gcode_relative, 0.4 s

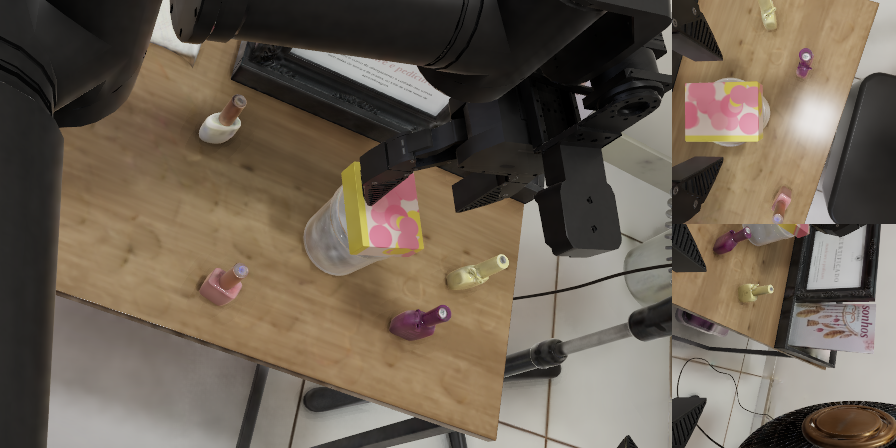R 266 -338 160, 79 21 -58, 26 -96 0, 108. L 410 -50 156, 0 -1 -100, -28 96 -1, 88. Camera 79 241 715, 42 -34 -84, 16 -89 43

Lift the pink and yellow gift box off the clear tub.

T2 G91 G1 X0.9 Y1.4 Z-1.6 A-0.2 B0.3 C0.1 S87.5
